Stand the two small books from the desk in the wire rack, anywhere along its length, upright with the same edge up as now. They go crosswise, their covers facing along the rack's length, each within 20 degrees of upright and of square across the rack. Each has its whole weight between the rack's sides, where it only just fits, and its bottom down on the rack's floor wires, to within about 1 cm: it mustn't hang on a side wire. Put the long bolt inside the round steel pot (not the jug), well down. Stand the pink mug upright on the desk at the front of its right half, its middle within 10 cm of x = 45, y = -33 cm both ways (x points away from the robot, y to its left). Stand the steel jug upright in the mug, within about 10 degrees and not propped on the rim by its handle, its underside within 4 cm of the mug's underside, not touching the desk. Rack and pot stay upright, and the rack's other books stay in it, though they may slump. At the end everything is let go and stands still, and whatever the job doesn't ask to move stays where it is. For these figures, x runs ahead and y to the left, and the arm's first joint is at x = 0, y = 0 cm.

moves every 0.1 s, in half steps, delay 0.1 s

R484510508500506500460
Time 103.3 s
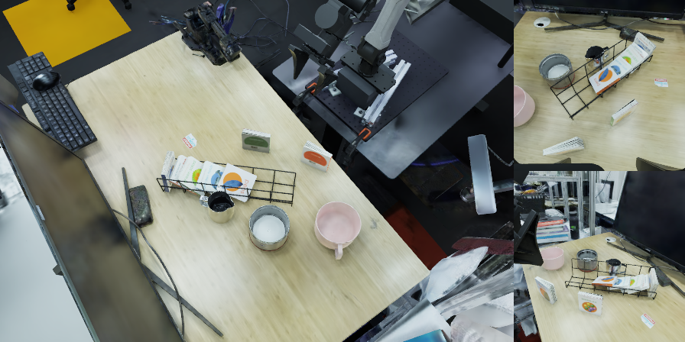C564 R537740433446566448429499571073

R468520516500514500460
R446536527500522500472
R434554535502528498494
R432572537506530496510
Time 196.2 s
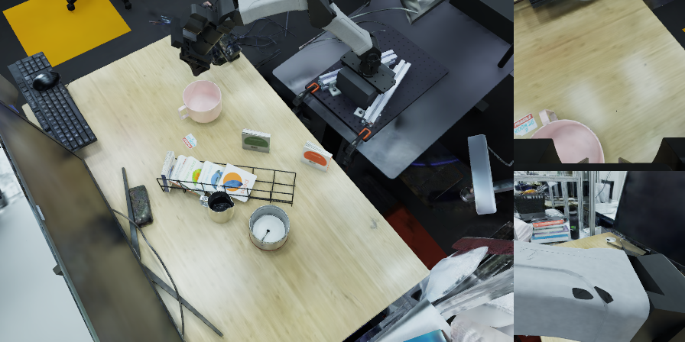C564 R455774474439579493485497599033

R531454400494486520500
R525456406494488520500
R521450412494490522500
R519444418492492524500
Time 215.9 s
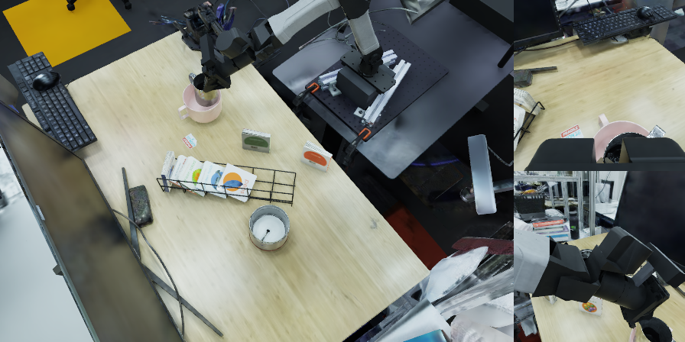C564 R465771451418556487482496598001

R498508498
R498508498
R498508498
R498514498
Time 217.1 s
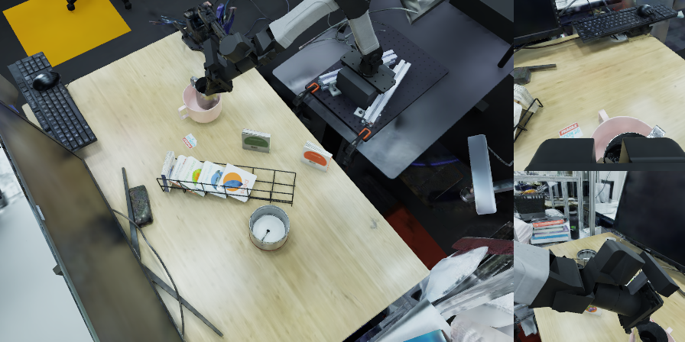C564 R465775452416553487482496598001

R498538498
R498540498
R498540498
R500542498
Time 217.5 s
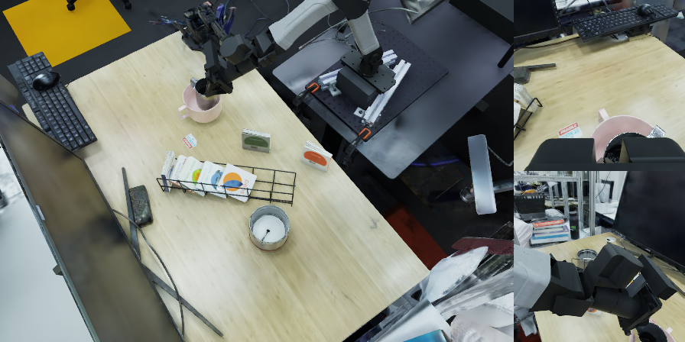C564 R465778452416553487482496598001

R498542498
R500540498
R498542498
R500542498
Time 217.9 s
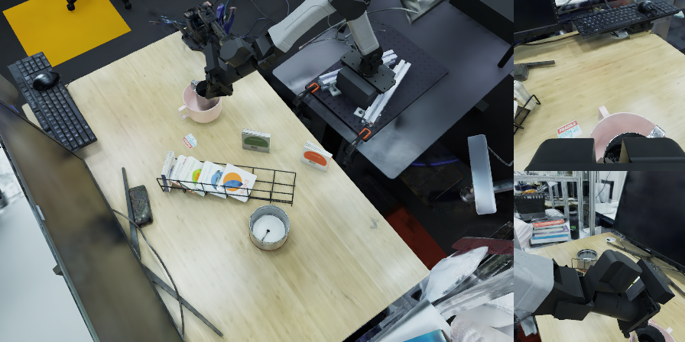C564 R465780452416553487482496598001

R500540498
R500540498
R498540498
R498540498
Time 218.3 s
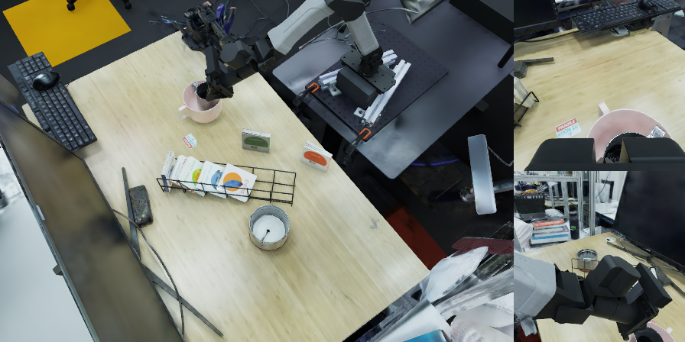C564 R465783452416553487482496598001

R500542498
R502542498
R500540498
R500540498
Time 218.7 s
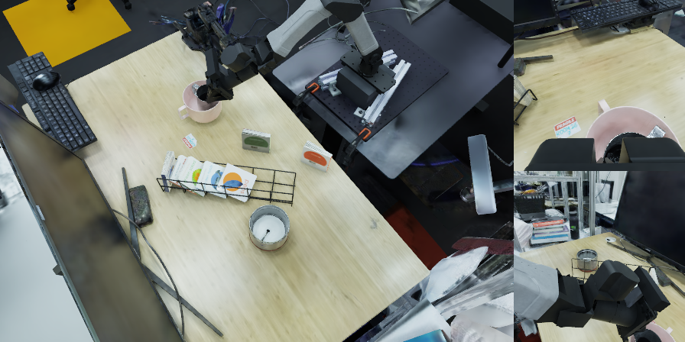C564 R465786452416553487482496598001

R500540498
R502540498
R502542498
R500544498
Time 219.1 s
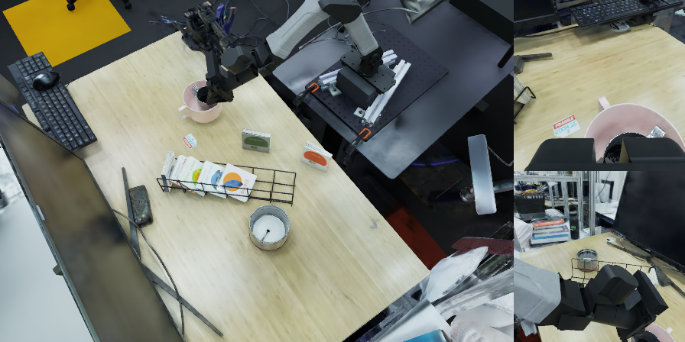C564 R465788452416553487482496598001

R500542498
R502542498
R500500500500500500499
R500500500
